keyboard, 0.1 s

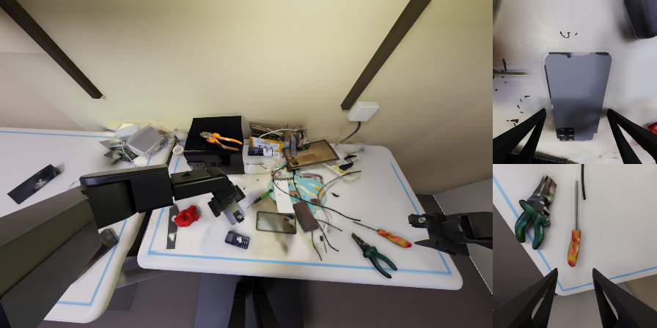R 588 548 43, -3 100 1, 37 0 93, 54. L -74 650 172, -1 100 1, -81 0 -59, 94. Base. Camera 662, 1 87 50, 100 -1 0

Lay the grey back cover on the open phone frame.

L> x1
